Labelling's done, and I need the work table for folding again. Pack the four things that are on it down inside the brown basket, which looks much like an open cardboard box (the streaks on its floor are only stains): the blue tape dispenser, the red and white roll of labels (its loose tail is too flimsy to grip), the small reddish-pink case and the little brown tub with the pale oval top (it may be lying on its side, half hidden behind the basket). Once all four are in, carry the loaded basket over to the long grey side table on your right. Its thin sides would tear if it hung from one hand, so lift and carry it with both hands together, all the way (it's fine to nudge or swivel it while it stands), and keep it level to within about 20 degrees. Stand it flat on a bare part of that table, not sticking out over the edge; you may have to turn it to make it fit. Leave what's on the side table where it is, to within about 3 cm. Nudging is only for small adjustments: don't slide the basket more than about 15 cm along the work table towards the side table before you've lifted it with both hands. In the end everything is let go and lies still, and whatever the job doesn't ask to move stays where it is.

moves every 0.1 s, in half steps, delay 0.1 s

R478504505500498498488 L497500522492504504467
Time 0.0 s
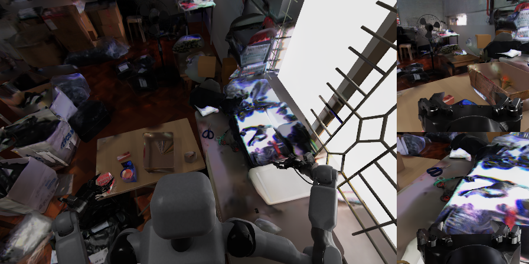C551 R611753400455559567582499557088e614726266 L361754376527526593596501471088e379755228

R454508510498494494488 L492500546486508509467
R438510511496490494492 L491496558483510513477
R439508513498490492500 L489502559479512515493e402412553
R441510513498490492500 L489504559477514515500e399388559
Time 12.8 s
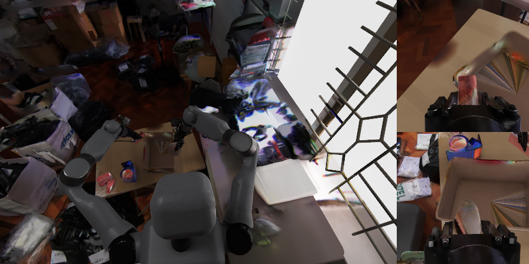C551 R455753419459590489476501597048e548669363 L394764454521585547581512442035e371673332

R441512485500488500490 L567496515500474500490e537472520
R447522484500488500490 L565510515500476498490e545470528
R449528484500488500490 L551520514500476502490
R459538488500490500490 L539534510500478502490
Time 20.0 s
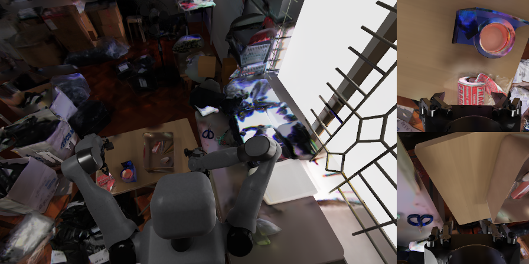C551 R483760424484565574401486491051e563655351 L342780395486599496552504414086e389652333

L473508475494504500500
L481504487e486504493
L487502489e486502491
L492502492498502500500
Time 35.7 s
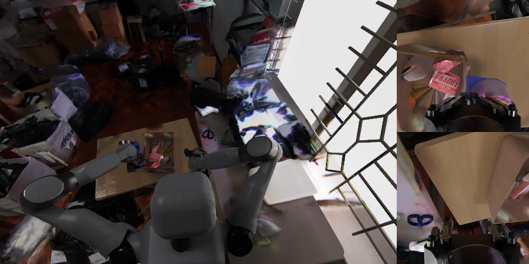C551 R483760424484565574401486491050e565657351 L405760406492591542401499483005e366651306

L546498540500514500496
L546502542500516500496
L546506540500516500496
L546506540500516500496
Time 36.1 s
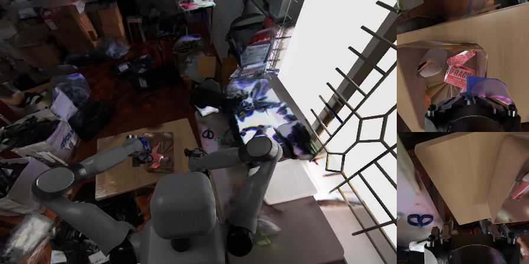C551 R483760424484565574401486491050e566657351 L414760413497591542400500494005e372650314

Re508508502 L546508540500516500496
Re510510502 L546508542500516500496
L546508540500516500496
L546508542500516500496
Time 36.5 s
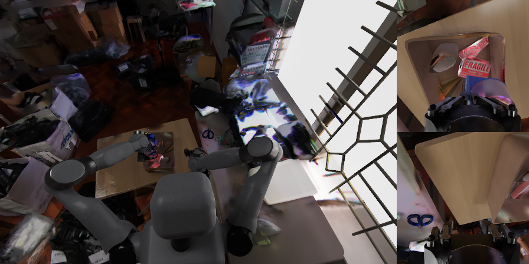C551 R483760424484565574401486491050e566658351 L424761421502591542400499506005e377651322

L546514540500516500496
L544518540500514500496
L540530534500514500496
L538536532500514500496e540510540
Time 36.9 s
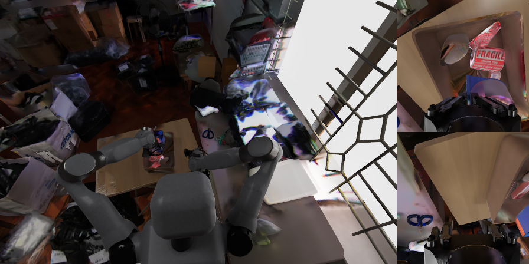C551 R483760424484565574401486491050e566658351 L433764429507591542402499518005e383654330

L531546525500510500496e540510538
L519552523
L509560514
L508564508
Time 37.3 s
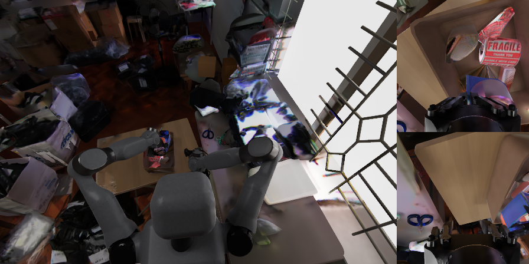C551 R483760424484565574401486491050e566658351 L439773434509590542403499523005e389657337

L504562506
L500560502
L498554500
L498548498
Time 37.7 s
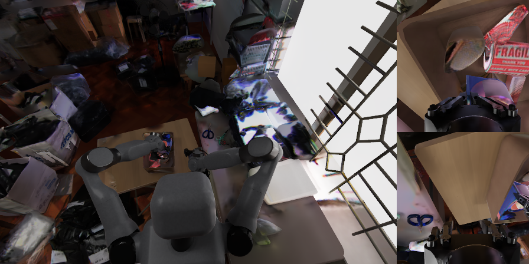C551 R483760424484565574401486491050e567658351 L440785435509591541403499523005e391663343

L498542500
L498536500
Re508508502 L498528500
Re508508502 L498522500
